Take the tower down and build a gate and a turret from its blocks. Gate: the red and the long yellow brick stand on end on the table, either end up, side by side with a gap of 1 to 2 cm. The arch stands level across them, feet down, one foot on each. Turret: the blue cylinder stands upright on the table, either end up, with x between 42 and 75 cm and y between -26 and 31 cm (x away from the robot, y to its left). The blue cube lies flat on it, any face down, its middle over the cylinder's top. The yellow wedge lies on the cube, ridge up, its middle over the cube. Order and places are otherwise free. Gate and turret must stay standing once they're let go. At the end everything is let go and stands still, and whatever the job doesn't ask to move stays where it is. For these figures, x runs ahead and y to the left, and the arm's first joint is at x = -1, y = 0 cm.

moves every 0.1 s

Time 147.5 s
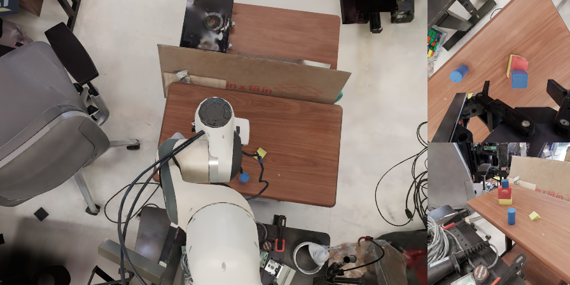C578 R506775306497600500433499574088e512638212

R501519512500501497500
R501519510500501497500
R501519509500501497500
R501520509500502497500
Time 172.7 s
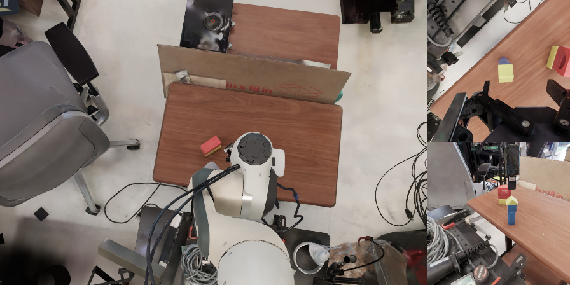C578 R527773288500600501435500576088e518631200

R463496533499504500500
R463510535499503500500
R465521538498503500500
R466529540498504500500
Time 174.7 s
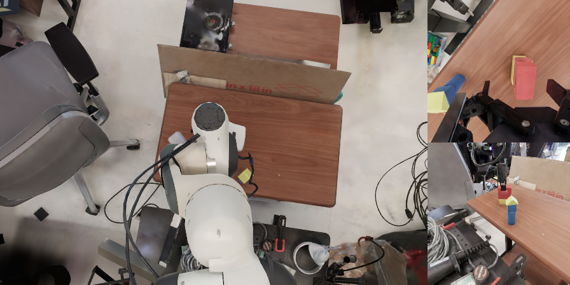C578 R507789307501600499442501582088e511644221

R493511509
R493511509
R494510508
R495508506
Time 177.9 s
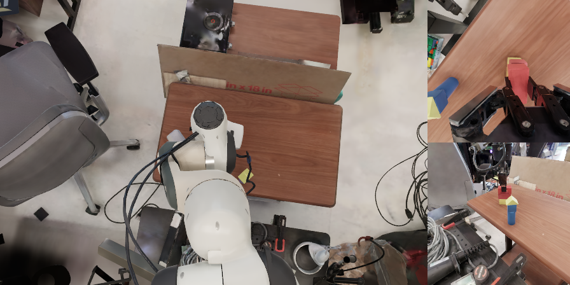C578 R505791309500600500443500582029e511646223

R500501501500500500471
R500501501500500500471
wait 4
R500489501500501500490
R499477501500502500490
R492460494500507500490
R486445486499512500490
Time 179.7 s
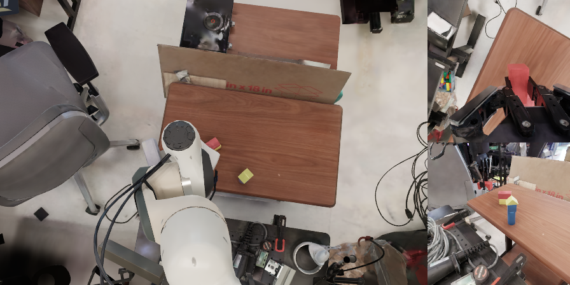C578 R489784295499600499468501595029e506638213

R494544496501512499490
R496541500501510499490
R498530502501508499490
R499524503501506499490
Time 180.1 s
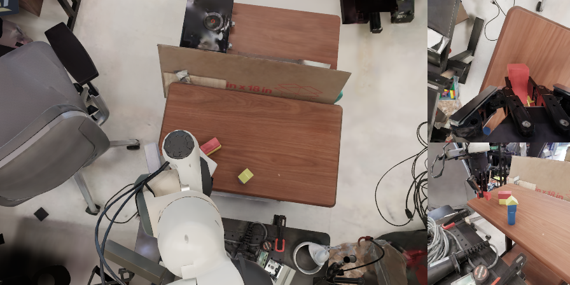C578 R488797292499600499478501598029e504643219

R499519505501504499490
R498517506501503498490
R498516507501503498490
R498516507501502498490
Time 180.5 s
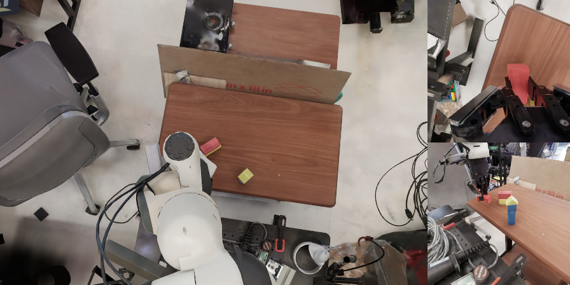C578 R488800292499600499480501598029e503646222

R499516507
R500516506501502499490
R500516506501502499490
R500512506
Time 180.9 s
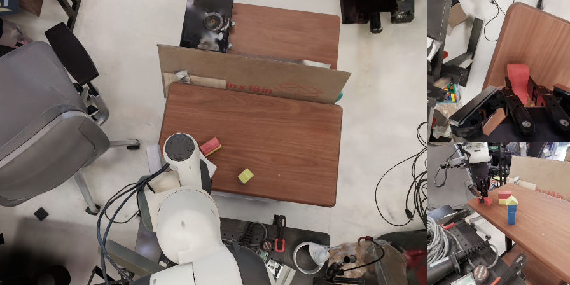C578 R488803292499600499480501598029e503647223

R499509506
R499507506
R499505506
R499505506
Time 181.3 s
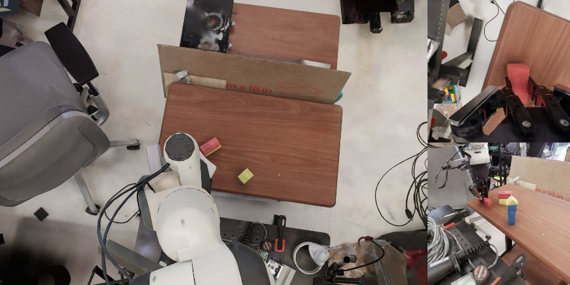C578 R488804292499600499481501598029e502648224

R499505506
R500505505
R500504503
R500503502
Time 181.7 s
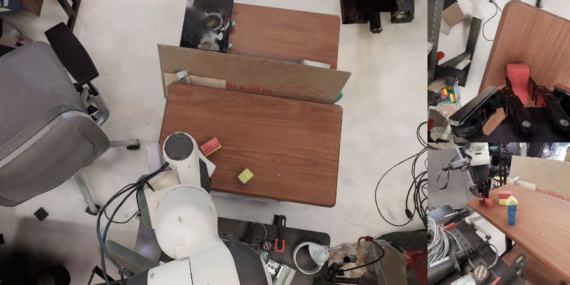C578 R487805294499600499481500598029e501649225

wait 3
R501498499
R501498499
R500498499
R500498499
R500498499
R500498499
R500498499
R500498499
R500498499
R500498499
R500498499
R500498499
R500498499
R500498499
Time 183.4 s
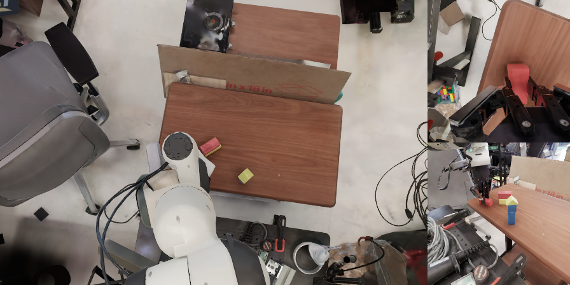C578 R487806294500600500482500598029e501650225

R500498499500500500540
R500498499500500500540
R500499499500500500540
R500499498500500500540
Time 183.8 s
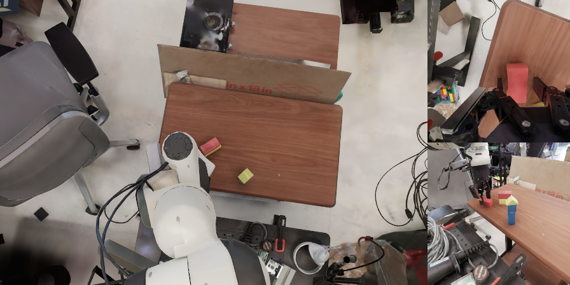C578 R487805294500600500482500598053e501649225

R501500498500500500536
R501500497500500500522
R501500497500500500509
R501500498
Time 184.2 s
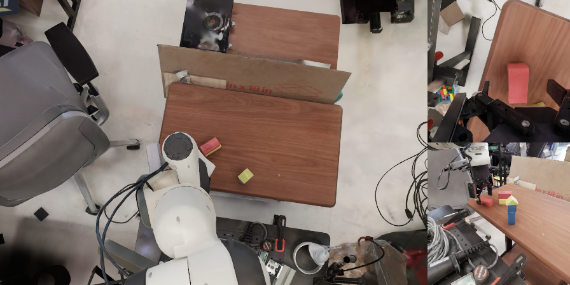C578 R487805294500600500482500598088e501649225

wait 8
R500499500
R500498500
R500487500499499501500
R500476500498499503500
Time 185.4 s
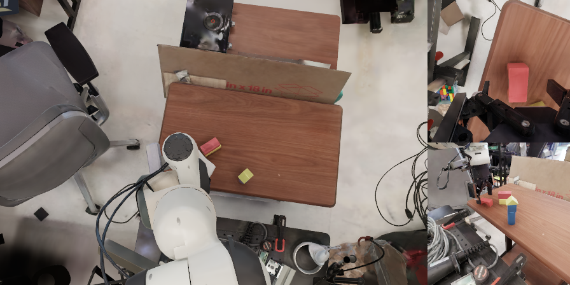C578 R487804294500600500482500598088e502648224

R502468501495495510500
R504463501492491516500
R511465506491489520500
R517469513491488522500
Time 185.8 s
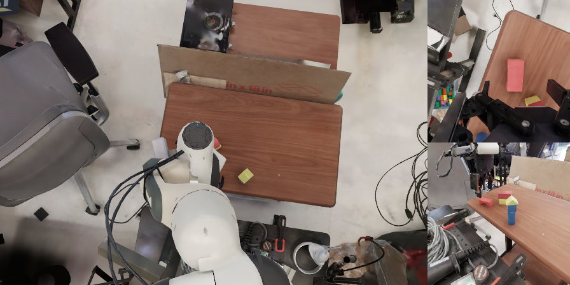C578 R490795294486599494475503597088e510644221

R518479520490488523500
R517488525490487524500
R515497528490487525500
R513507532491487525500
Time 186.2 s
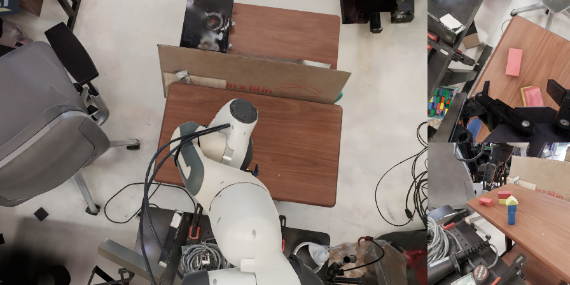C578 R498787298467592482462505593088e522646222

R513516534490488526500
R512520535490488526500
R506520530493492520500
R505520530494493518500
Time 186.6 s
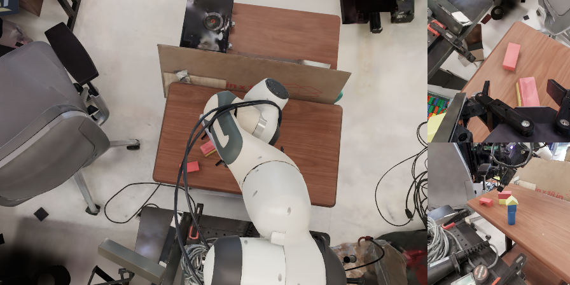C578 R504788303453583470453504588088e531655230

R503519526495493516500
R502515524495493516500
R503514522496495513500
R501516517497497510500
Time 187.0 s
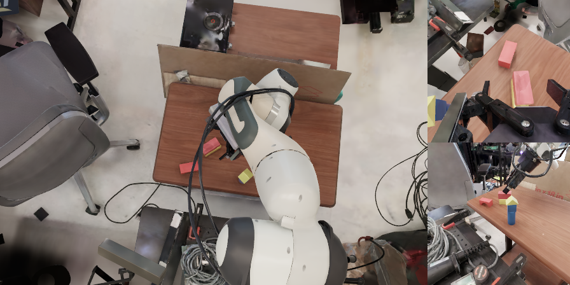C578 R506791308444575463447502585088e535666237

R499517512498498507500
R496517508499498506500
R494516505499498505500
R494515504499498504500
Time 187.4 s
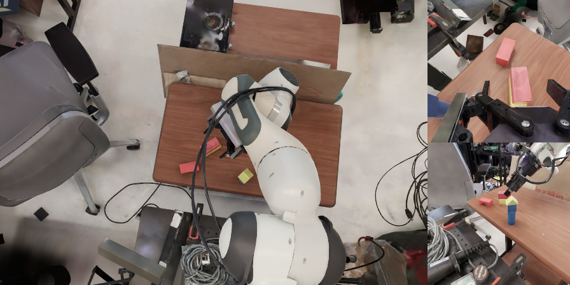C578 R505794309443573462446501584088e537671239

R495515504499499504500
R497513505499499504500
R498511506499499503500
R499510506499499503500
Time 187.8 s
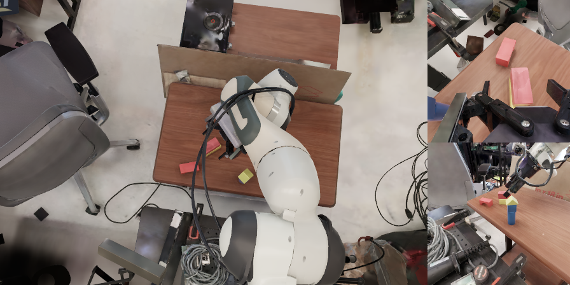C578 R505795308442572462446501584088e537672240

R499509506499499503500
R498508505499499503500
R498508505499499503500
R499508505
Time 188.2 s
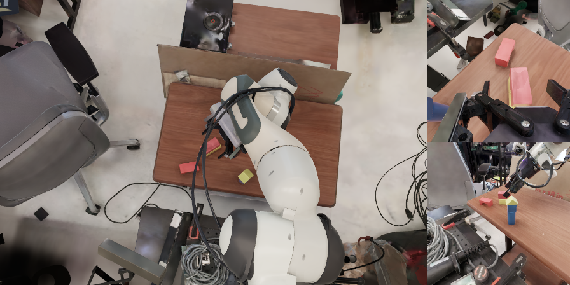C578 R504796309442571461446501584088e537673240

R500506505
R501503504
R502500502
R502498500
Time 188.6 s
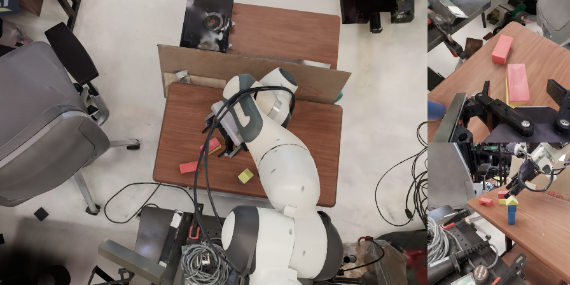C578 R504798310440570461446500584088e538677242

R501497499
R501498498
R501498497
R501498497
R501498497
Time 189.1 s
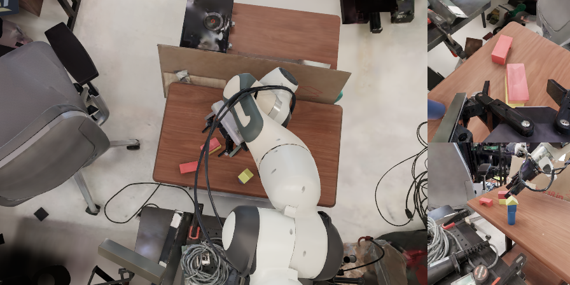C578 R504798310440570461445500584088e538677242

R501498497
R501498497
R500498497
R500498498
R500498498
R500498498
R500499498
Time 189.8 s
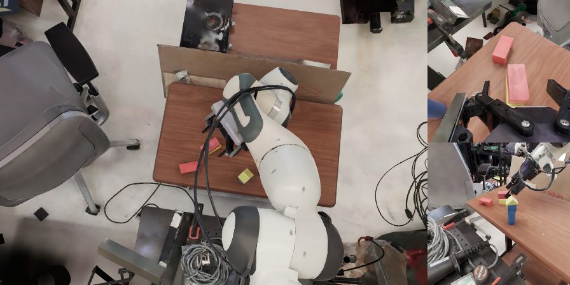C578 R504798310441570461445500584088e538676242

hold
hold
hold
hold
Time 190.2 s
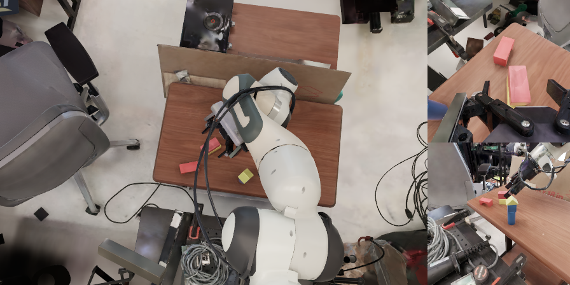C578 R504797310441570460445500583088e538676241

R501502501
R501502501
R501502501500500499482
R501502502501500499482
R501501502501500499460
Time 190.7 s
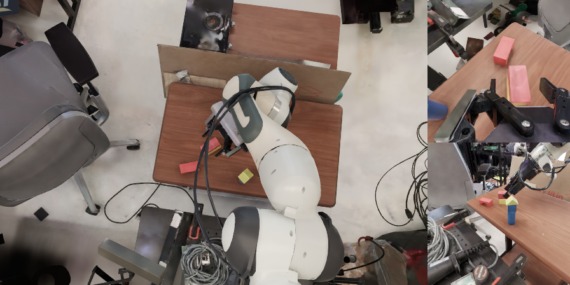C578 R504797310441570461445500583070e538676241

R500501502500500500460
R500501501500500500460
R500501500500500500460
R500501500500500500465
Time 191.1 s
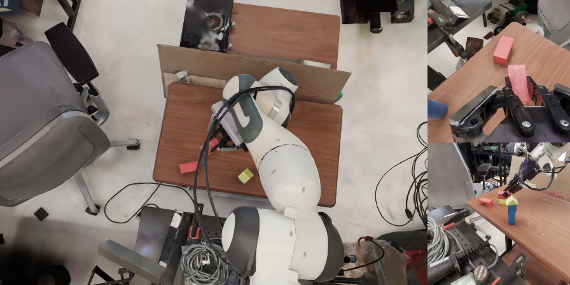C578 R504797310441570461445500584029e538675241

R500501500500500500471
R500501500500500500472
R500501500500500500472
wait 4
R500490500501501497490
R500480501501502495490
R503473501502505487490
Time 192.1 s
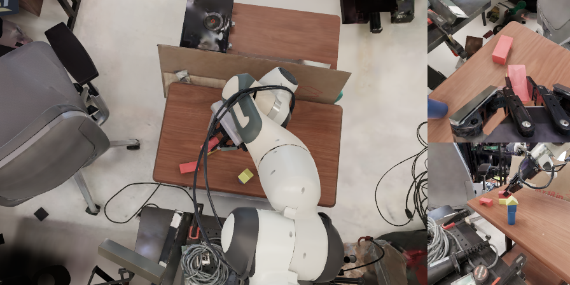C578 R505797310441571462446500584029e538675241

R505468500503507481490
R509468498504509476490
R512470496505509474490
R517476495505510473490
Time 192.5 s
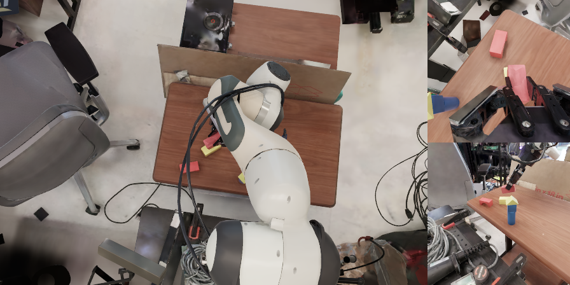C578 R508789313457585470455509589029e530662236

R521483495505510473490
R524490496504510474490
R525496497504510474490
R525500499504510474490
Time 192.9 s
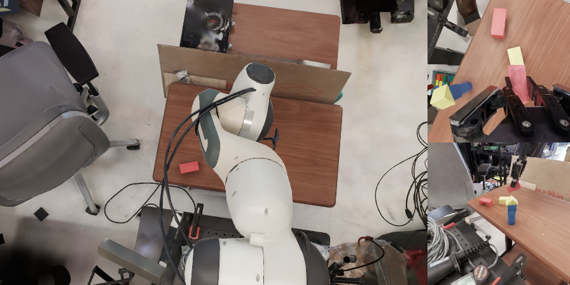C578 R516786314480595478468515594029e523654231

R524502501505510474490
R523503501505510475490
R522503502505510475490
R523504502505510475490
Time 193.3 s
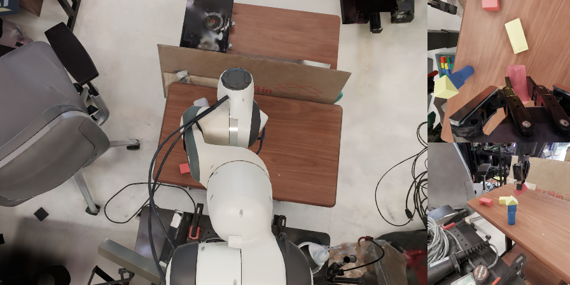C578 R522788315502599483481517597029e517652230

R523504502505511475490
R522506503505511475490
R523509504505510475490
R523513506505510474490
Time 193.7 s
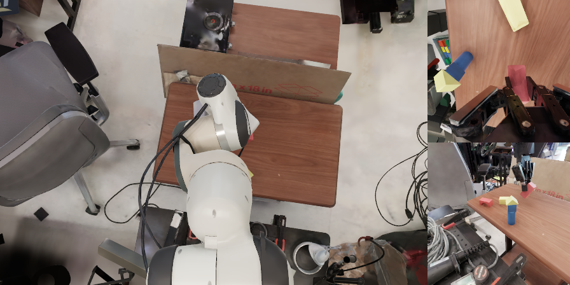C578 R531788315529595487498514599029e508653230

R523517508505510474490
R523520509504510473490
R524520511504510473490
R524520512504510472490
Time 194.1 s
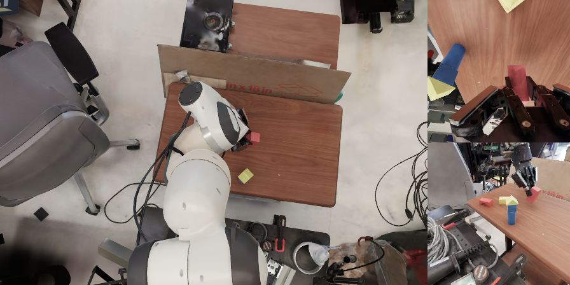C578 R537792315550586487511508599029e500658232

R523520513504509472490
R517516512502507478490
R513516511501504484490
R510515510500502489490
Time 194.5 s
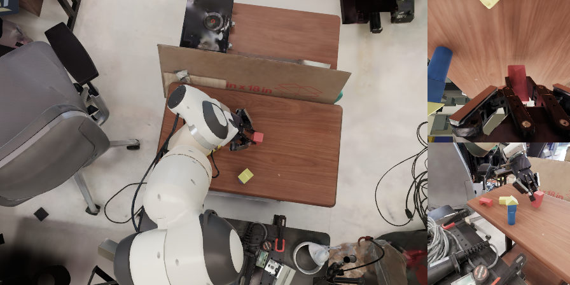C578 R540796316563576486519502598029e492666236

R510513508500502492490
R509512506500501493490
R508512505499501494490
R506512504499501494490
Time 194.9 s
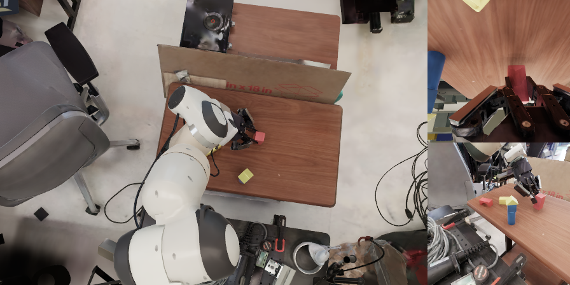C578 R542799317566574486520501598029e491670238

R506513504499501494490
R505512504499501494490
R505509504499501495490
R504507503499500496490
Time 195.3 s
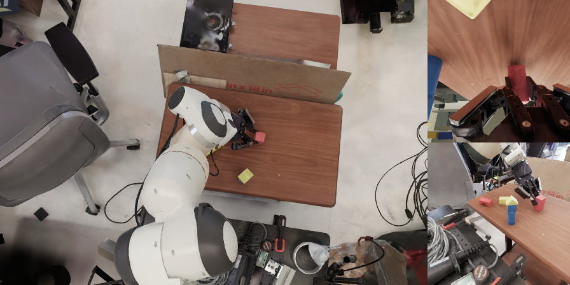C578 R543801318567573486521500598029e491673239

R504505503499500496490
R503504502499500496490
R503504502499500496490
R502504502499500497490
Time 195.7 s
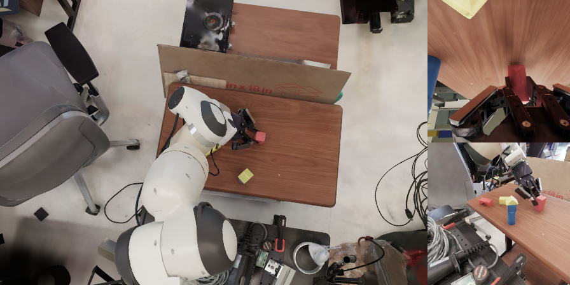C578 R543801318568572485521500598029e490673239

R502504502
R501502501
hold
hold
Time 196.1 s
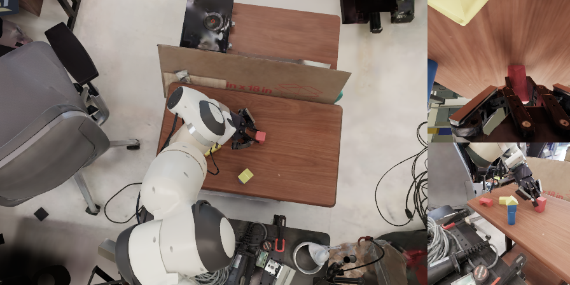C578 R544802318569570485521500598029e490676240

R500498499
hold
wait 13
R499499499500500500540
R499499499500500500540
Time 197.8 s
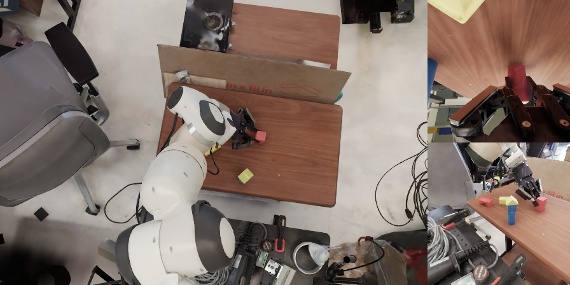C578 R544802318569570485521500598034e490675240

R499500499500500500540
R499500499500500500540
R499501499500500500536
R499501500500500500523
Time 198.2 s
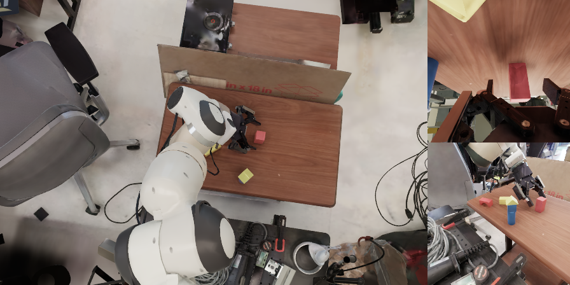C578 R544802318569570485521500598084e490675240

R499501500500500500509
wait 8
R500500500
R500499501
R499498501
R495490501499499503500
R490481501499498505500
R485480500498495513500
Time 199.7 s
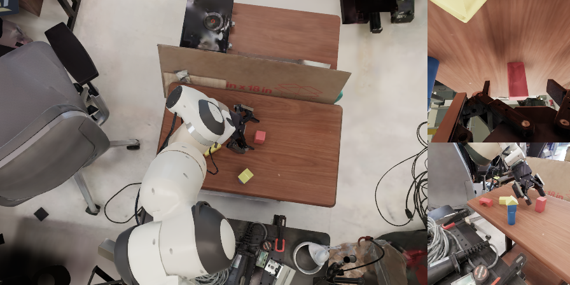C578 R542800319569571486520500598088e491673239

R482481497496493520500
R480487495495491526500
R480493494494491530500
R481497494495491531500
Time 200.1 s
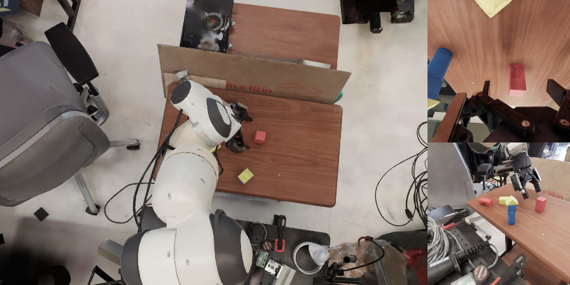C578 R537796318554583487511509599088e497664236

R480499495495490531500
R479501496496490530500
R478502497496490530500
R478502498497490529500
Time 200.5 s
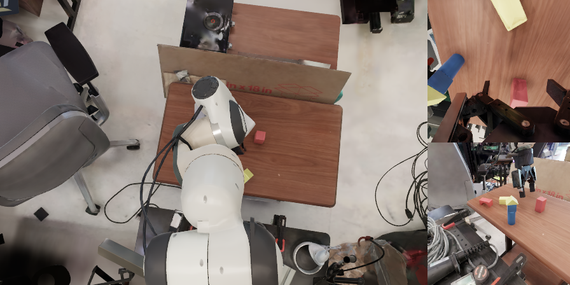C578 R532796316532593486499515599088e507659234

R478502500497490529500
R479503500498490529500
R480503501498491529500
R481503501498491529500
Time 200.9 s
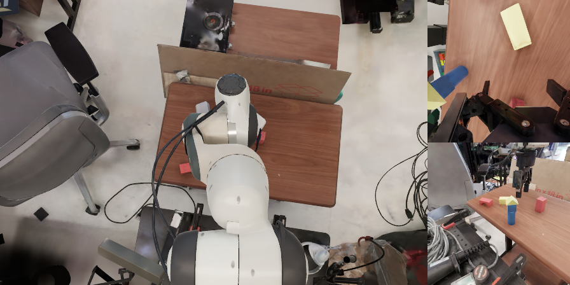C578 R525798315504598483483518597088e518657234

R481502501497491529500
R481502502496491529500
R481503505496491529500
R480506508497491529500
